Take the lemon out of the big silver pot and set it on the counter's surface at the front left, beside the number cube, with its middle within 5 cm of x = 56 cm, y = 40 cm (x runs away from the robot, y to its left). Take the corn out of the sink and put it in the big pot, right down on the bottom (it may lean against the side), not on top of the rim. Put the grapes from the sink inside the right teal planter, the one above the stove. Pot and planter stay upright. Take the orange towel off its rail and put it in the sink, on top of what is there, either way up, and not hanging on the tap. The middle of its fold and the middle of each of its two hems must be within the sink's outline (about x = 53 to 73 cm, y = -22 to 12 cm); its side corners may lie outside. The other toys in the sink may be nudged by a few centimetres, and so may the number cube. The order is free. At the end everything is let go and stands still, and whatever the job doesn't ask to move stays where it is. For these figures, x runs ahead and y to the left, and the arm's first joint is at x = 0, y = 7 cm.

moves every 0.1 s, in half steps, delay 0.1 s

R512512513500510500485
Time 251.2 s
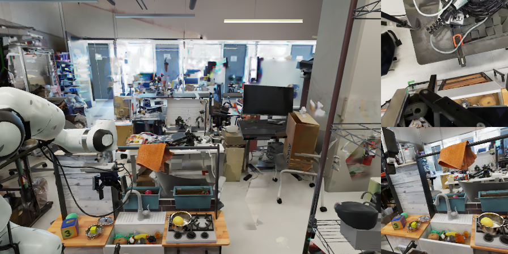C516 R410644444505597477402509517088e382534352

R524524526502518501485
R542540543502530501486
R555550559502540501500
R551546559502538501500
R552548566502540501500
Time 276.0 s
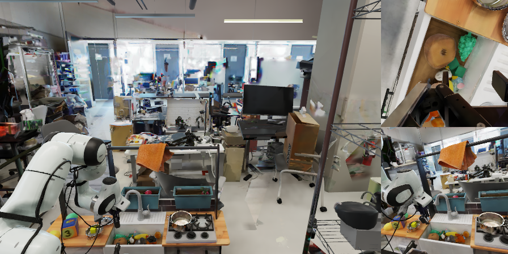C516 R391727507493596527461472588060e394575427

R560550533513494500500
R570554535513494499500
R557544532513494500500
R562546534513494500500
R564548534513494500500
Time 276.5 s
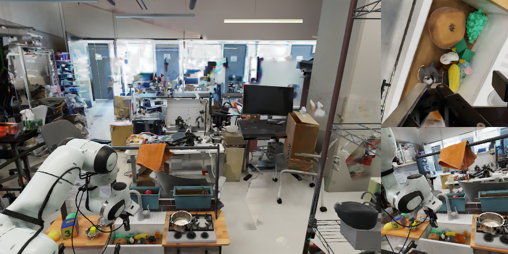C516 R403734509493595529460470587060e402583428

R570550536513494499500
R558544532513496499500
R552542532513496499500
R542536530513496500500
R536532528513496500500
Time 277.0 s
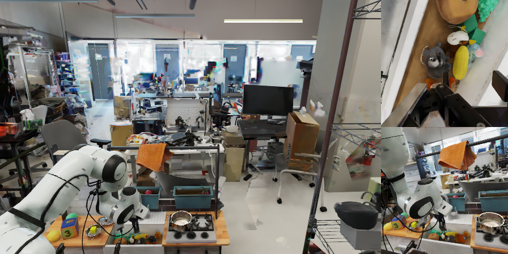C516 R414740512494595532459469586060e410590429

R533528527513496500500
R530526524511496500500
R523522524511496500500
R520520522511496500500
R516518521511494500500
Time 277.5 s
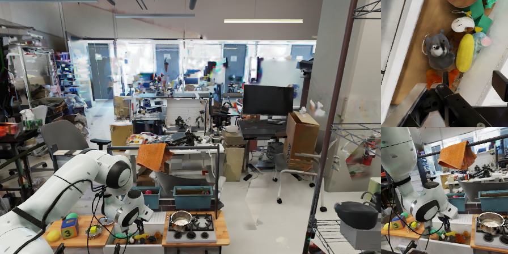C516 R419743514495594534459467585060e414595429

R516518519511494500500
R519518518511496500500
R515516516509496499500
R509514516508496501500
R505510517508496501500
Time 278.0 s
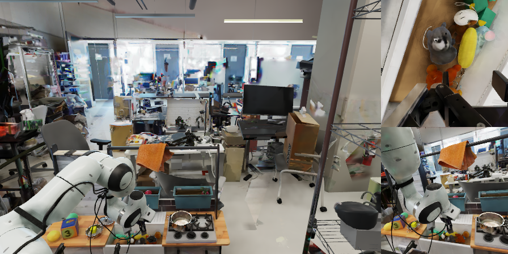C516 R422745514495594534459467585060e416597428

R501510513508496501500
R501508513508496501500
R502508511508496501500
R503508510508498501500
R504508508
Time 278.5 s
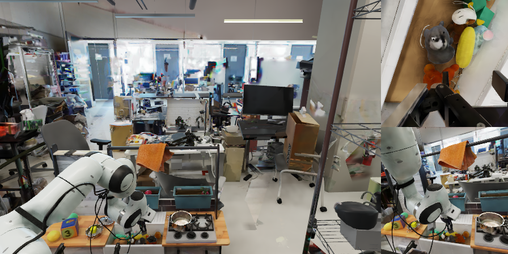C516 R422745516494593537457464583060e417598428

R502506505
hold
R497498503
R496496500
R496496499
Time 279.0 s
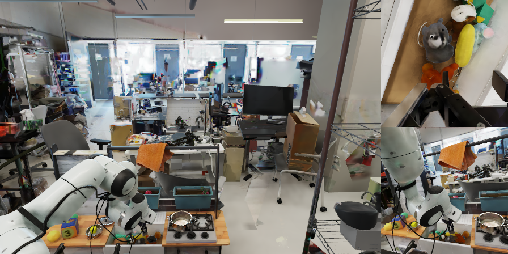C516 R422746516493592538458463582060e419601428

R499496497
R500496496
R500496496
R500496496
R500496496
R500502500503492499500
R499508502506484500500
R500518506512472502500
R503528510517466506500
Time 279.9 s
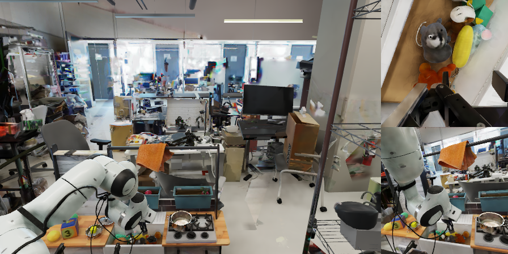C516 R421746517492592539451462578060e421603426

R507540515519464507500
R511546521521466508500
R505558532514478507500
R496566539511490506500
R491554537505496504500
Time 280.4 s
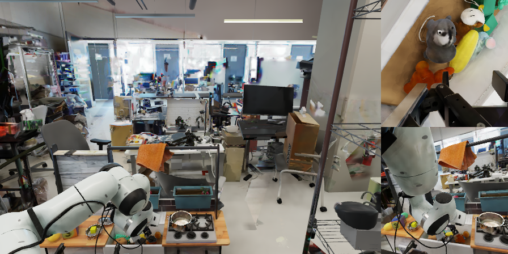C516 R422752518482587545438454564060e432612420

R489536530
R487524517
R488514504
R489514496
R487516489
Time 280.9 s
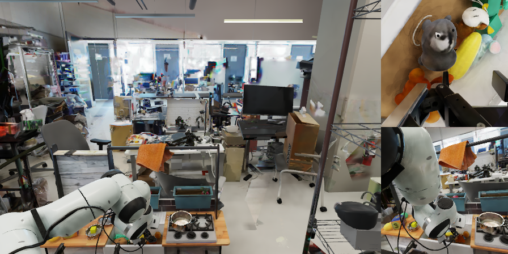C516 R420756521481587546438453562060e432619421

R487520484
R485522484
R483532494501500503487
R483542505501500503487
R486538510501500503489
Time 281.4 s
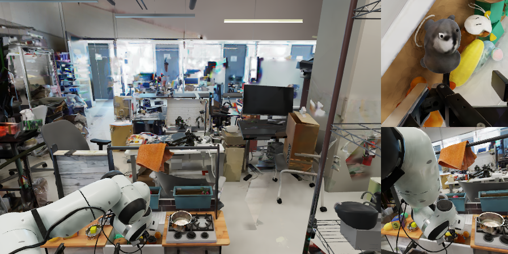C516 R418759519480587545438453563047e431621421

R490540520
R495538526
R494538528
R495532524
R495532519
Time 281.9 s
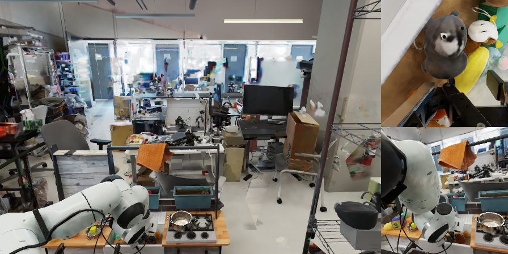C516 R416764522480586546438453562047e429626422

R496530518
R496528518
R496526516
R497522514
R498520510
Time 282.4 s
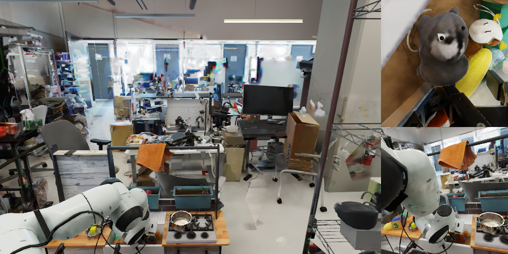C516 R416767524480586546438452562047e427629423

R497520508499500502490
R497520508499500502490
R498518506499500502491
R498518506
R498516506499500502462
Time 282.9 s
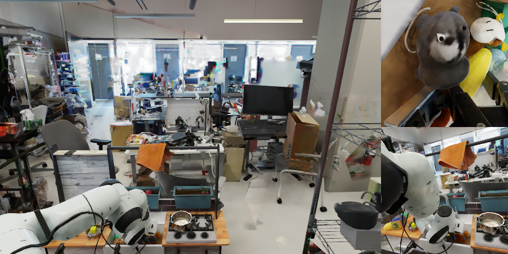C516 R415768524480586546438452562038e427631423

R498516506499500502462
R500514506499500502463
R499512508499500502468
R499512508499500502468
R498512510499500502468
